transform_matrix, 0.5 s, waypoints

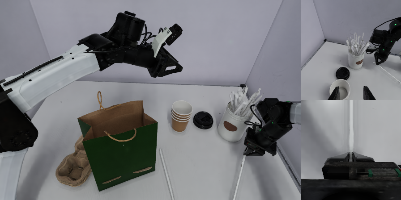R 264 -361 67, 7 19 -98, 44 87 20, 4. L 367 -68 372, 26 -90 -36, -96 -28 0, 31. Camera -149 14 676, 75 -1 -66, 2 -100 3
right matrix: -0.895 0.441 0.074 0.264 0.446 0.875 0.188 -0.361 0.019 0.201 -0.979 0.067; gripper: 0.004
left matrix: 0.104 -0.961 0.256 0.367 -0.348 -0.276 -0.896 -0.068 0.932 0.004 -0.363 0.372; gripper: 0.031

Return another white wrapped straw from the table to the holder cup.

right matrix: -0.834 0.233 0.501 0.224 0.287 0.957 0.032 -0.327 -0.472 0.171 -0.865 0.220; gripper: 0.003
left matrix: 0.104 -0.961 0.255 0.367 -0.348 -0.276 -0.896 -0.068 0.932 0.004 -0.363 0.372; gripper: 0.032
